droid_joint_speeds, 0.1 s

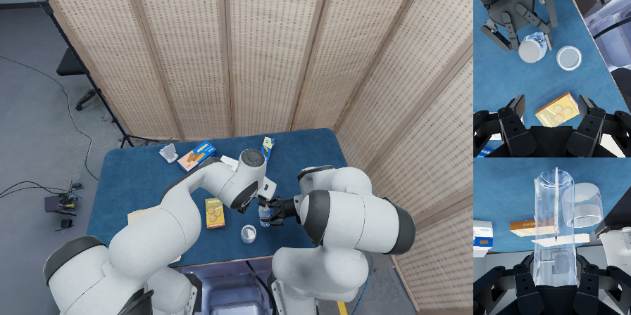R joints -20 -5 3 -166 66 112 -22, 278 -141 136, 2 88 -48, -100 5 6, 43. L joints -26 -22 -23 -144 -8 124 31, 280 -67 269, 2 2 -100, -88 48 -1, 68. Camera -106 -13 1163, 56 -2 -83, -4 -100 -1

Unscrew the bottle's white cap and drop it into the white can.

[-0.06, 0.28, -0.01, 0.08, -0.01, -0.06, -0.31, 0.96, -0.01, 0.28, -0.13, 0.14, 0.10, 0.16, -0.06, 0.20]
